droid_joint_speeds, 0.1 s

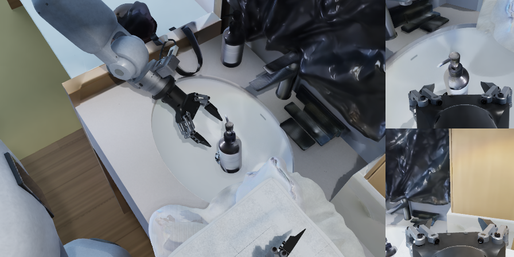R joints -123 33 108 138 90 -37 -3, 421 -330 279, 92 26 -30, 27 -96 -1, 90. L joints 131 47 -61 -103 -96 -8 5, 522 58 -21, 40 -67 -62, -82 -56 8, 89. Camera 187 -329 821, 30 43 -85, 83 -56 0

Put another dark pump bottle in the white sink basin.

[0.00, 0.00, 0.00, 0.00, 0.00, 0.00, 0.00, 0.00, -0.15, -0.15, 0.08, -0.06, 0.05, 0.05, 0.11, 0.00]
